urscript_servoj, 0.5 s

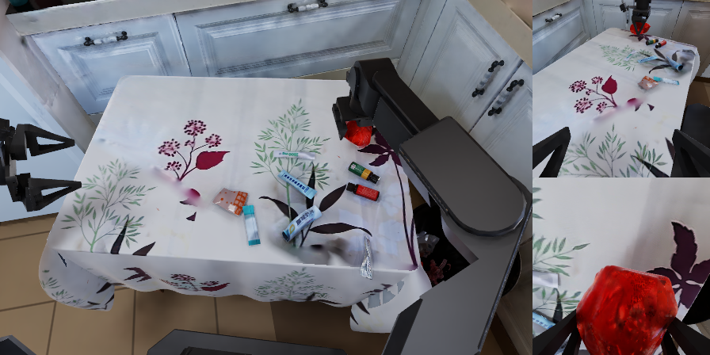R joints -110 22 116 -53 -116 -14 88, 717 -207 72, -1 -1 -100, 21 -98 1, 66. L joints 48 -66 -7 96 111 -34 -79, 502 333 195, 46 -79 -42, -87 -50 0, 99. Torso joints 300. Base. Camera 208 -78 677, 52 9 -85, 11 -99 -4
servoj([-1.9208, 0.3760, 2.0258, -0.9218, -2.0253, -0.2457, 1.5345]) # right
rq_move(86) # right
servoj([0.8310, -1.1550, -0.1235, 1.6687, 1.9456, -0.5894, -1.3832]) # left
rq_move(2) # left
set_torso([0.300])
set_base([0.000, 0.000, 0.0000])

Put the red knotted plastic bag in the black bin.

servoj([-2.0150, 0.6707, 2.1101, -1.0104, -1.9526, 0.0277, 1.5239]) # right
rq_move(190) # right
set_base([0.000, 0.000, 0.0018])
